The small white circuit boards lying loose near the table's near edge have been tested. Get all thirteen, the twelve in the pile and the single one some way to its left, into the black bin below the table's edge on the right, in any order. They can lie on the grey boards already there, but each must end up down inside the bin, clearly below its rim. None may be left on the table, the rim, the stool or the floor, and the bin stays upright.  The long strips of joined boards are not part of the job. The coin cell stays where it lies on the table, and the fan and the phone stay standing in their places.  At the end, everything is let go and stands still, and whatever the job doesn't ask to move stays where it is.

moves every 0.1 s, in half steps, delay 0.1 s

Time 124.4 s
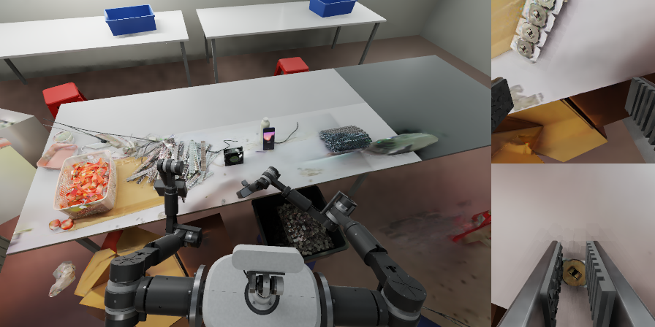C551 R500787431471587541582500557015e599737363 L410773407501600498600499493080e420768357

R547452504
R564448506
R542470507
R513492506
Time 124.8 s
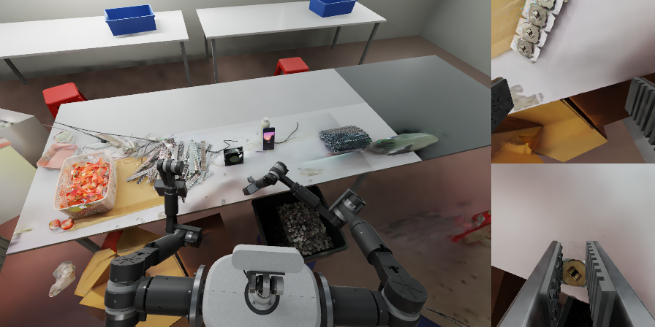C551 R511778432472586541582500557015e605735364 L410773407501600498600499493080e420768357

Re502490503
Re502490503
hold
hold
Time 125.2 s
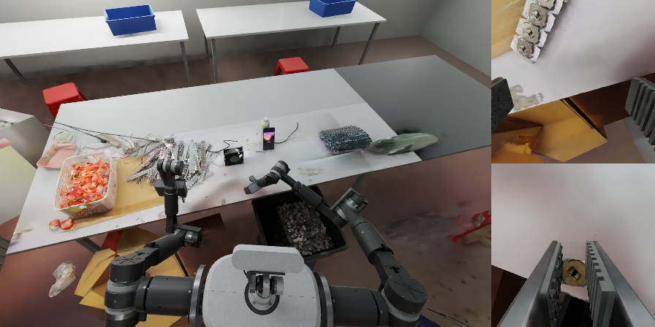C551 R510778431471586541582500557015e609734365 L410773407501600498600499493080e420768357

hold
R550510486492504495500e537500499
R662530446476512487500e614506492
R741538412466516479500e670506476
R707528421474512481500e644502471
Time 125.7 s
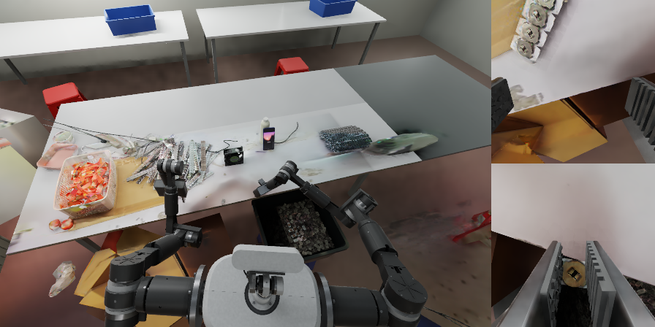C551 R538782420482594528586501551015e621734364 L410773407501600498600499493080e420768357

R600514468489506490500e571500483
R526504496
hold
hold
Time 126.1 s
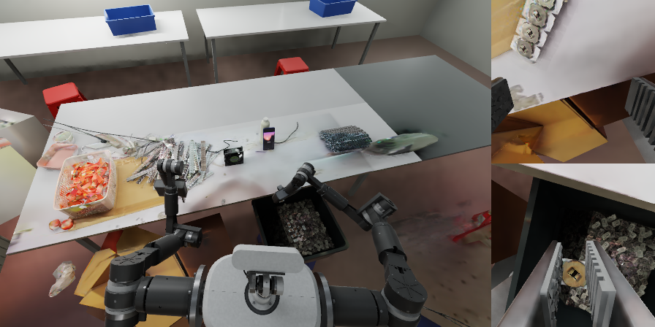C551 R551784416486596524587500549015e638737359 L410773407501600498600499493080e420768357

hold
R516534495500502500500e516518488
R553620475500506500500e552558454
R595712433499506498500e592598409
R626770372495502496500e617614368
R583670401492502495500e573568412
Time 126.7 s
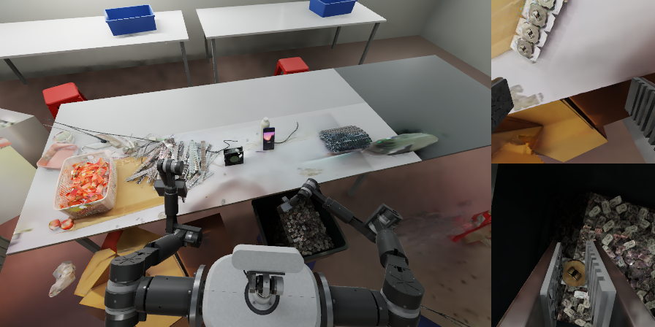C551 R566821405486595527588499547015e649749346 L410773407501600498600499493080e420768357

R580652377491500496500e568552407
R577660353496494500500e579550387
R572632356491496496500e564534405
R535554430493500497500e527512460
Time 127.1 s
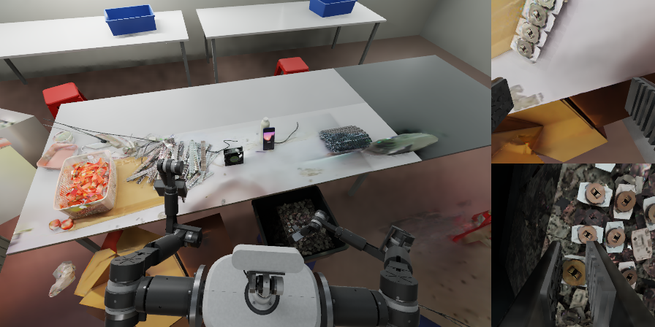C551 R581849379488597522587500549015e663759328 L410773407501600498600499493080e420768357

R509512483
hold
hold
hold
R500500500500500500514
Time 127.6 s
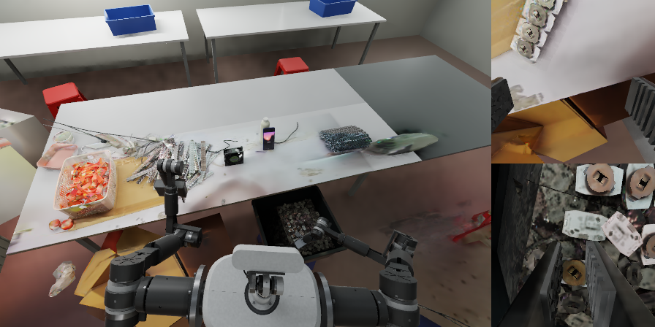C551 R581851377489597521587500549015e665760324 L410773407501600498600499493080e420768357

R500500500500500500512
hold
hold
hold
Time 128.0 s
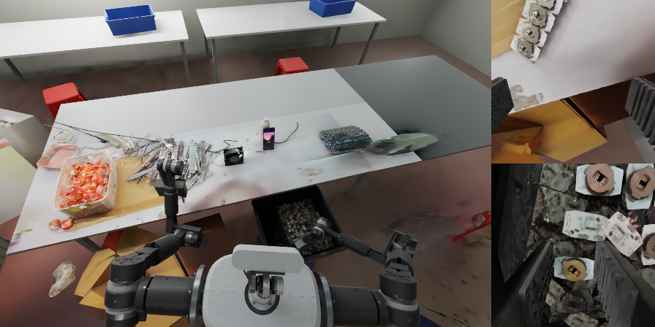C551 R581851377489597521587500549028e665760325 L410773407501600498600499493080e420768357

hold
R494476501
R489452505501498502500
R459440518503490505531
R434438526504484507531
R418438531507482508515
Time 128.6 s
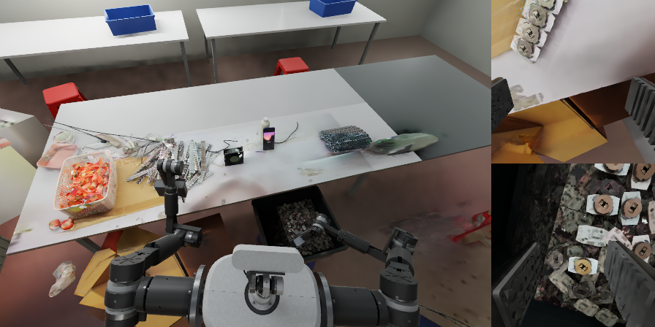C551 R574840379485596521584502554059e663758329 L410773407501600498600499493080e420768357

R412438532507482508500
R411440531504482507500
R411438531505482509500e449482552
R408436533507482508500e449478552
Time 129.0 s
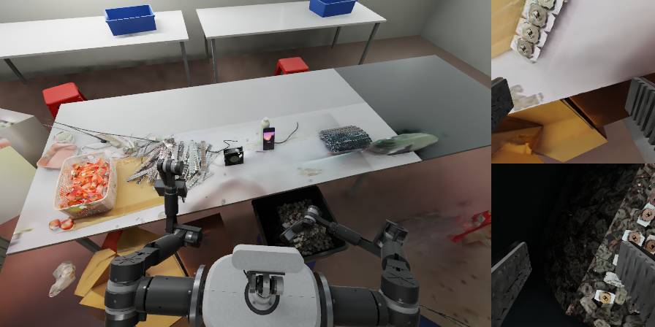C551 R556827385476595522576504565059e653756339 L410773407501600498600499493080e420768357

R412438532506482506500
R408438530507480508500
R410440529507482508500
R411438531505482509500
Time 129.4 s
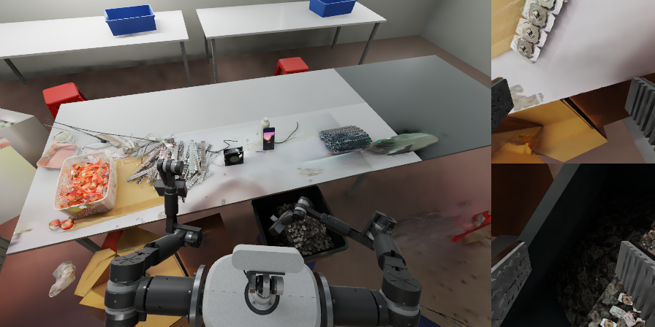C551 R537815391469592522566504575059e642752348 L410773407501600498600499493080e420768357

R411438531505482509500
R411438531507482508500
R410438529506482506500
R407436528504482507500
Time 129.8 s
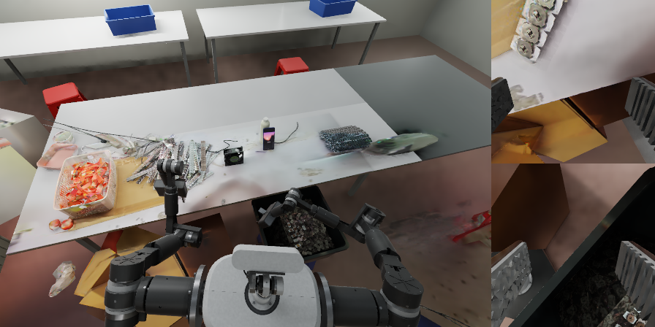C551 R519803397461590521555504584059e629748355 L410773407501600498600499493080e420768357

R410438529505482509500
R412438528505482509500
R412438528505482509500
R411438531507482508500
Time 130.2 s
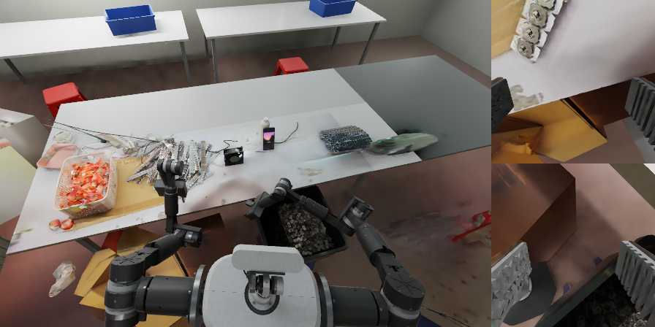C551 R501790403453587518542504591059e614742360 L410773407501600498600499493080e420768357

R410436533507482508500
R416438535505478509500
R419440535506474510500
R435454532505480509500
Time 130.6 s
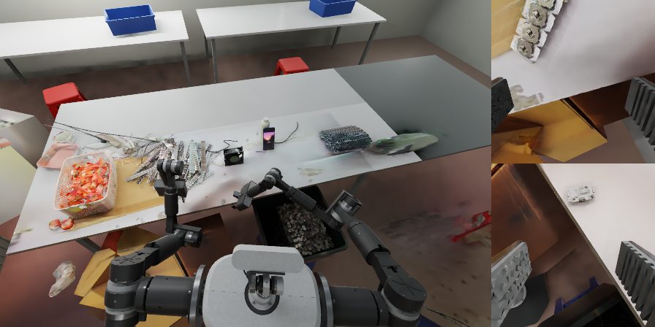C551 R484778411445583513525502597059e600736363 L410773407501600498600499493080e420768357

R450462526504484507500
R473480514502492503500
R492494502
hold
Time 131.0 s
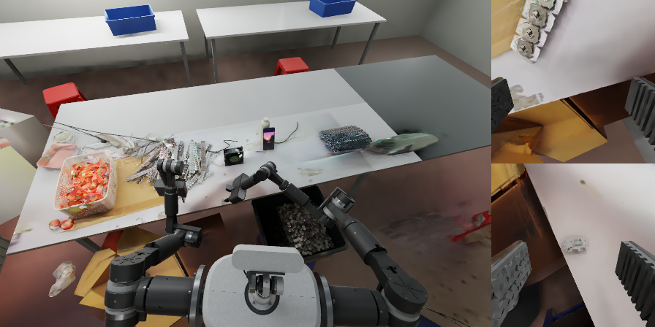C551 R477773414442581511518500598059e592732364 L410773407501600498600499493080e420768357

hold
hold
R494510501501500497495
R488520503499500494495
R483524503499500494490
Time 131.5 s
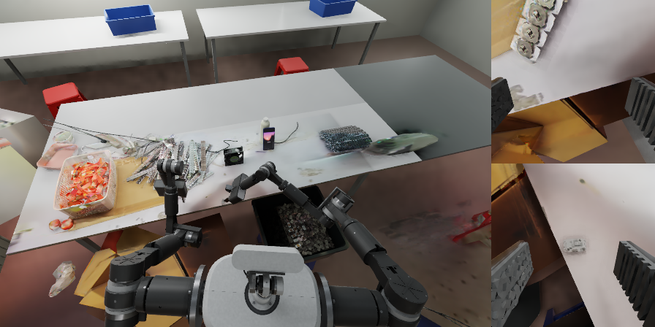C551 R476775415443582510519501598055e590731364 L410773407501600498600499493080e420768357

R482522501499500494490
R484522500498500492490
R484522500499498494493
R484522500499498494500
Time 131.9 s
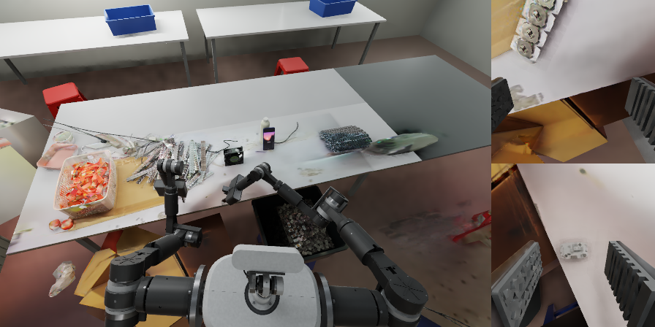C551 R473780415447585509518501598042e583729363 L410773407501600498600499493080e420768357

R484524500500500493500
R488514500
R490514499
R491522501
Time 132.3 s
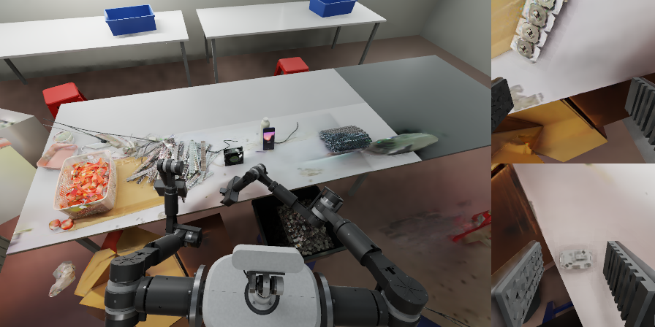C551 R470784416450586510518500598041e578728362 L410773407501600498600499493080e420768357

R490526499
R493520500
R495516499
R497518499
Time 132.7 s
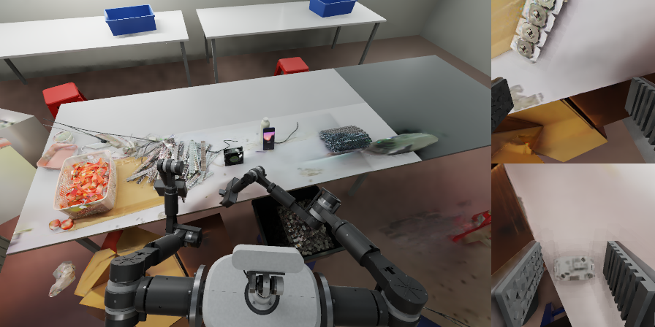C551 R469788416450586510518500598041e576729361 L410773407501600498600499493080e420768357

R499512498499500498495
R499504498497500499495
R497500499500500500490
R500500500500500500490
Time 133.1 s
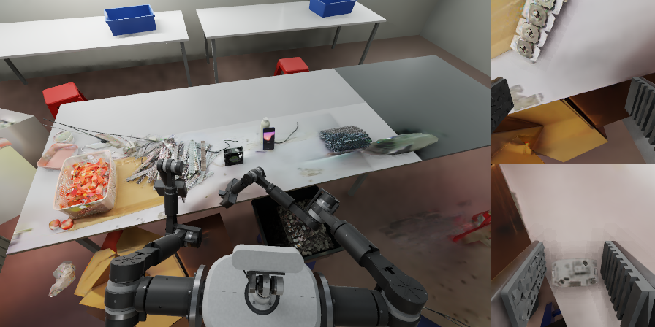C551 R469790416451587509519500598033e575729360 L410773407501600498600499493080e420768357

R500498500500500500490
R500500500500500500490
R500500500500500500490
R500500500500500500495
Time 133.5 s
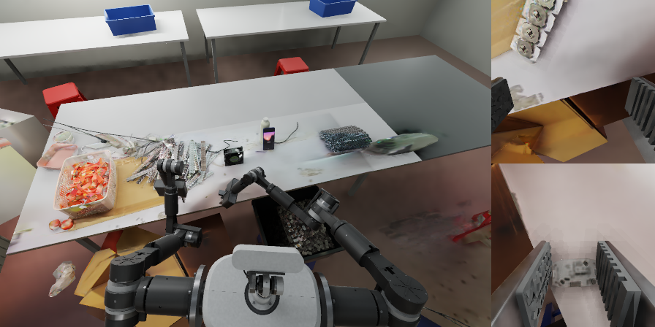C551 R469790416451587509519500598029e575729360 L410773407501600498600499493080e420768357

R500500500500500500495
R500490500500500500495
R500480500500500500505
R510470508
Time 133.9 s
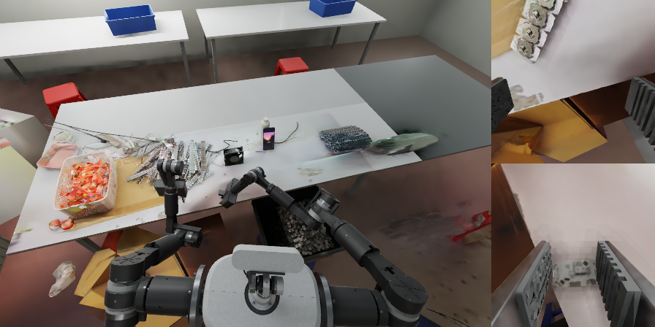C551 R468788416451587509518500598030e576728361 L410773407501600498600499493080e420768357

R520460518
R540454534
R553448545
R535470530
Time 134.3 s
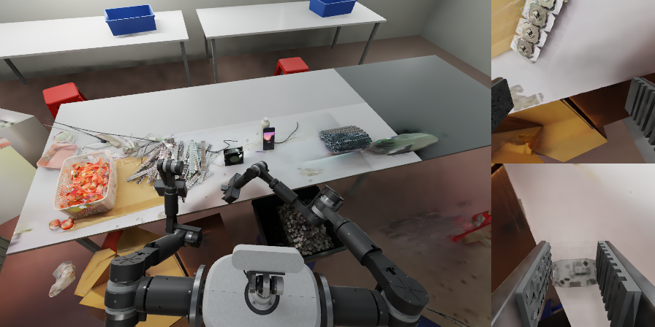C551 R475779421451587508518501598030e579725363 L410773407501600498600499493080e420768357

R512490512
hold
hold
R508498505e508504502
R535500516501506502500e534510505
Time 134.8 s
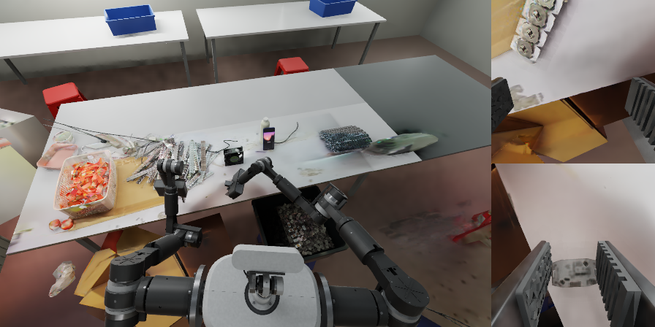C551 R477778423451587509518500598030e584724364 L410773407501600498600499493080e420768357

R570502530499514503500e567520511
R609508541498520501500e596526512
R641508543498524501500e622532508
R666512535499526498500e643534500
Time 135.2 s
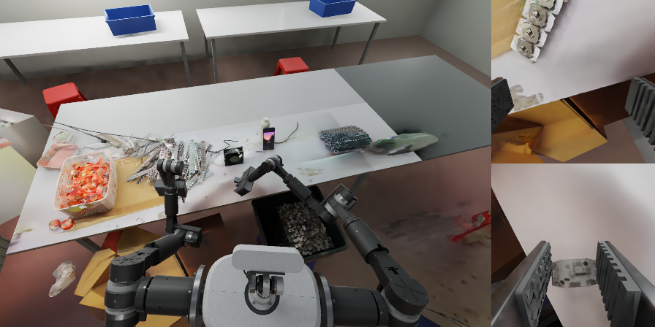C551 R497777430450586515531501595030e601728365 L410773407501600498600499493080e420768357

R679516522499528498500e654532488
R688518505500528496500e662528474
R694520488499528494500e664522462
R682520469499526494500e657514450
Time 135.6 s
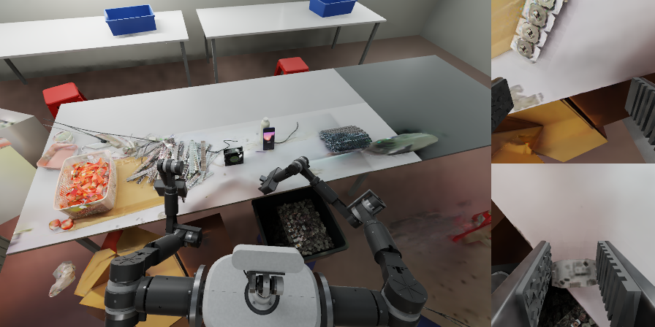C551 R534780431456587524550502586030e631734361 L410773407501600498600499493080e420768357

R666520458498524492500e642506445
R646518451498520492500e622500443
R620514451499516494500e601496446
R590512459497512495500e575494457
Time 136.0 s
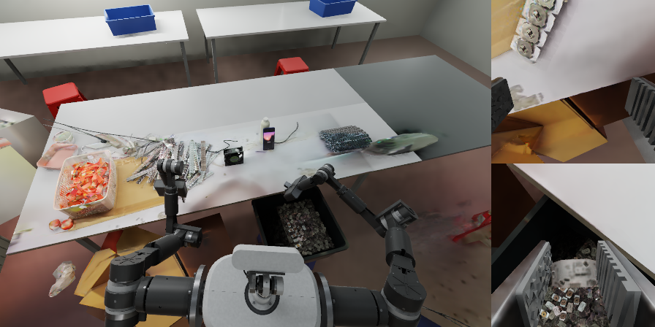C551 R563783421464589529563500578030e656735352 L410773407501600498600499493080e420768357

R554508474498506497500e544494473
R523504491e519498489
R506502499
hold
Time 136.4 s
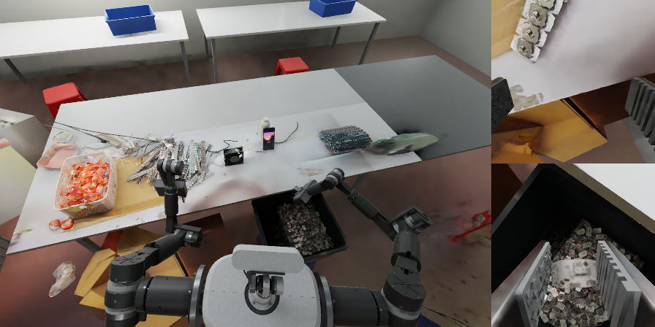C551 R571784417466590528565500576030e664735346 L410773407501600498600499493080e420768357

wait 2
R512540497496506498500e504514491
R546638486490514495500e510546466
R586744457483522487500e520578436
R618800412479522480500e523588418
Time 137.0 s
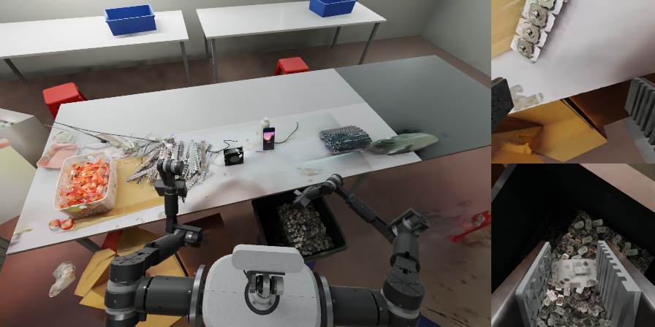C551 R579810415473592527572501569029e665741341 L410773407501600498600499493080e420768357

R570680430486510488500e515552447
R564646421487508489500e511540453
R559634431492508491500e511536456
R534576449491504494500e506520475
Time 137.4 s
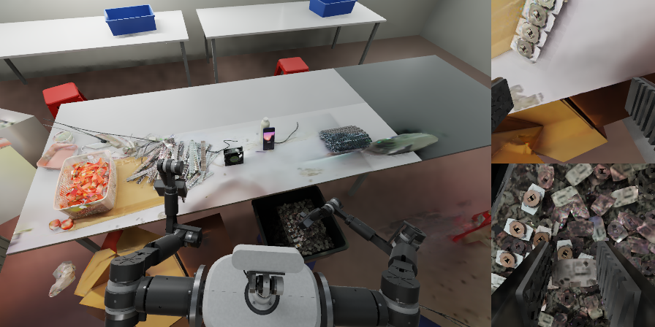C551 R596849399484597519577500563029e668752331 L410773407501600498600499493080e420768357

R506516487
hold
hold
hold
R500498500500500500514
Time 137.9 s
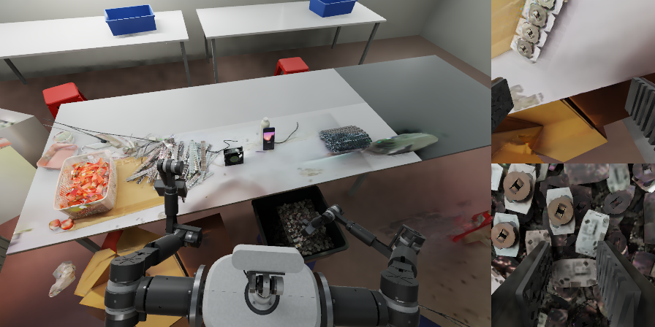C551 R597851397485597518578500563029e668754328 L410773407501600498600499493080e420768357

R500498500500500500512
hold
hold
hold
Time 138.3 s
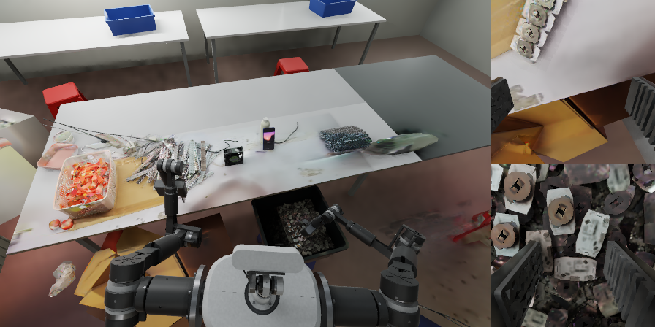C551 R597851397485597518578500563042e669753329 L410773407501600498600499493080e420768357

hold
R500478500
R500454500
R502428503500500500509
R502412503502500499509
R503400505
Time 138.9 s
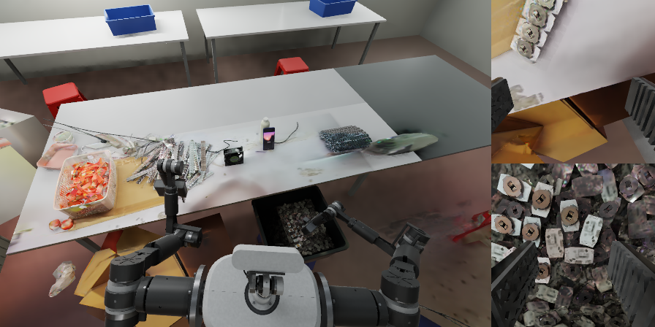C551 R596837397485597518578501563051e672748330 L410773407501600498600499493080e420768357

R501398506
R502396508
R502394508
R501396506
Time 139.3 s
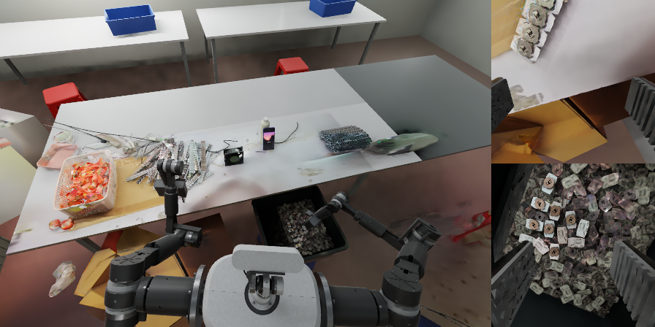C551 R596816397485597518577501563051e676739333 L410773407501600498600499493080e420768357

R501396506
R501402506
R501410506
R500432504
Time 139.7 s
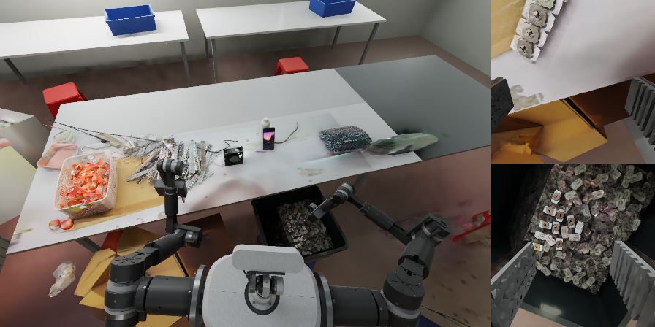C551 R596796397485597518577500563051e678731335 L410773407501600498600499493080e420768357

R500450504
R501472502e506476506
R500492504e505484501
hold
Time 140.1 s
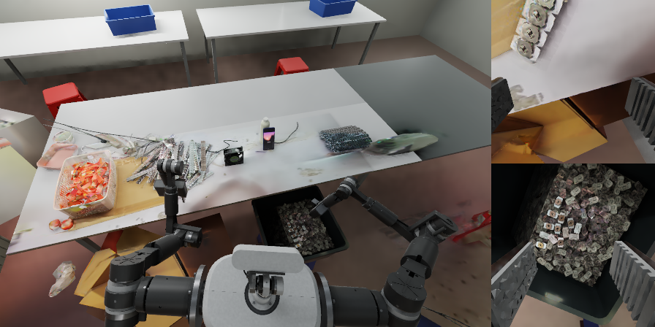C551 R596789398485597519577500563051e679726337 L410773407501600498600499493080e420768357

hold
hold
hold
hold
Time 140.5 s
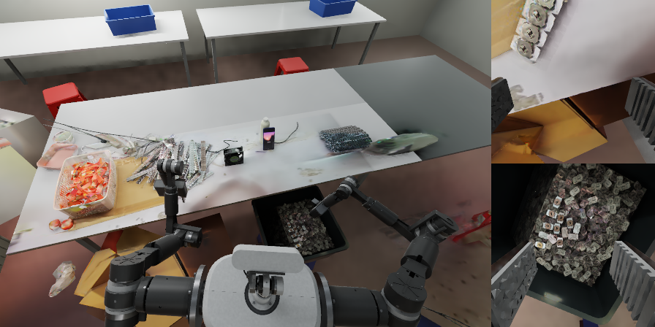C551 R597789398485597519577500563051e679726337 L410773407501600498600499493080e420768357

hold
hold
hold
hold
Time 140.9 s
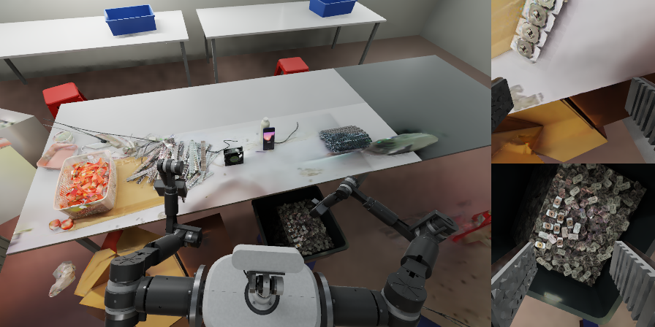C551 R597789398485597519577500563051e679726337 L410773407501600498600499493080e420768357

hold
hold
hold
hold
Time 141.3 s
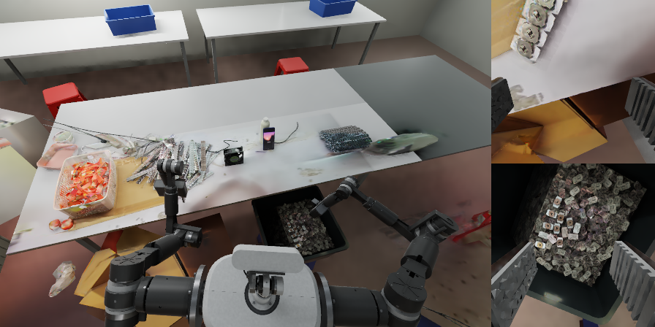C551 R597789398485597519577500563051e679726337 L410773407501600498600499493080e420768357

done
